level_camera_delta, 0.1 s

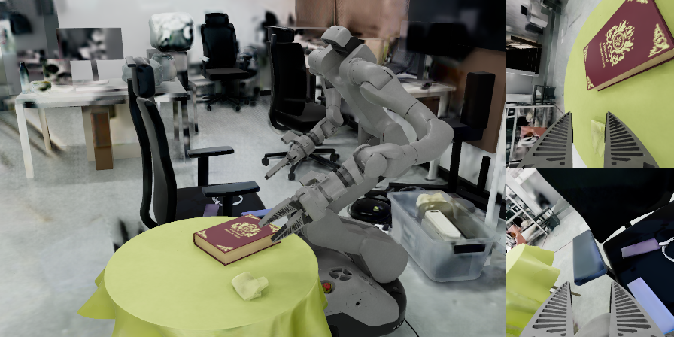R 70 761 2001, -77 53 -36, -6 51 86, 69. L 48 632 1229, -81 56 -16, 51 82 27, 58. Camera 748, 0 34 94, 100 0 0

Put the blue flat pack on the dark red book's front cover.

R502550541522491499505 L500500499500500500502
